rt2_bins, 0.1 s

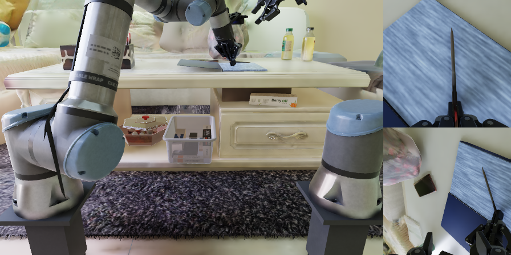R 603 -245 340, 56 51 -65, -70 -12 -70, 56. L 599 -160 163, 31 -35 -88, -75 -67 0, 6. Camera -554 2 277, 94 1 -33, 1 -100 -1

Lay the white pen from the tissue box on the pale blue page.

0 128 128 128 128 128 128 94 128 128 128 128 128 128 166
